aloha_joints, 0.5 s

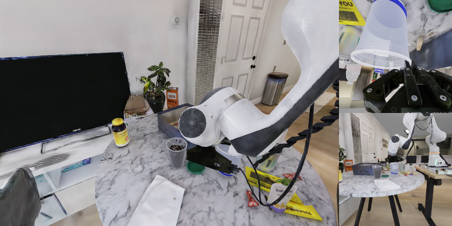R joints 20 30 3 -117 -60 116 139, 548 48 146, 14 -75 -65, 97 25 -8, 7. Camera 334 529 529, 65 -61 -45, -70 -72 -3
[0.346, 0.527, 0.053, -2.035, -1.044, 2.027, 2.430, 0.08]

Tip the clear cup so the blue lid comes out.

[0.246, 0.304, 0.147, -2.130, -0.730, 2.170, 2.157, 0.00]
